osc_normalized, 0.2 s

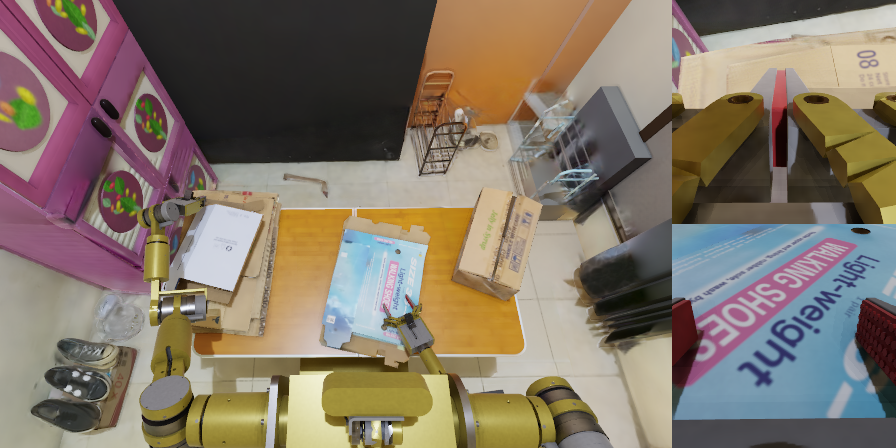R 360 -144 19, 86 35 -36, 38 -93 -1, 83. L 755 615 91, 63 -12 -76, -18 -98 0, 0. Camera 54 49 1323, 43 2 -90, 0 -100 -2

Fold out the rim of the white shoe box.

[-0.039, -0.046, -0.003, 0.000, 0.000, 0.000, -1.00, 0.045, 0.001, -0.047, 0.000, 0.000, 0.000, 1.00]
